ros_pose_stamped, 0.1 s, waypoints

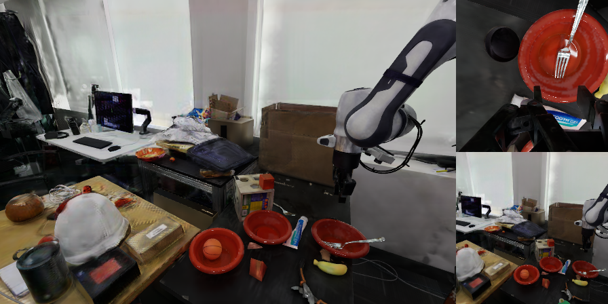R 501 -136 187, -7 -4 -100, -60 80 1, 43. Camera 325 528 564, 70 -62 -36, -66 -75 1
pose: {position: {x: 0.5012, y: -0.1357, z: 0.1866}, orientation: {x: 0.319, y: -0.947, z: 0.008, w: 0.038}}
gripper: {position: 0.0435}

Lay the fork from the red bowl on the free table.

pose: {position: {x: 0.4422, y: -0.1442, z: 0.1742}, orientation: {x: 0.276, y: -0.960, z: 0.008, w: 0.041}}
gripper: {position: 0.0442}
